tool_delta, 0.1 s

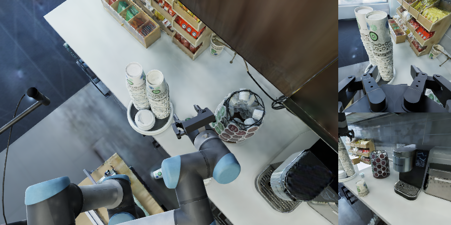R 51 856 252, -32 62 72, 90 -3 43, 68. Camera 1240, -1 96 28, 100 1 0

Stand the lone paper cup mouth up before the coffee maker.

R401512471485502513499
